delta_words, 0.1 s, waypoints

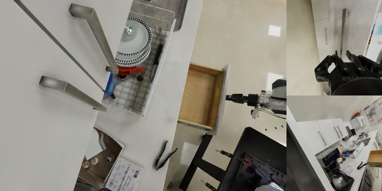R 544 1049 201, -80 56 21, -54 -83 13, 42. Camera 938, 0 98 20, 100 0 0

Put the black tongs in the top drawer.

R right 10 up 68 away 6 tipnear 1 tipleft 1 open 1
